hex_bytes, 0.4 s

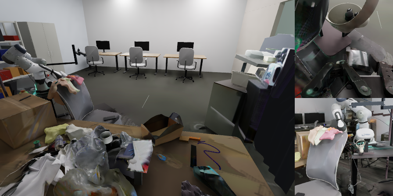R -1024 721 1849, 9 54 84, 100 -2 -9, 48. Camera 867, 0 41 91, 100 0 0

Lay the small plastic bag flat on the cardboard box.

8757054B982876087A8CB
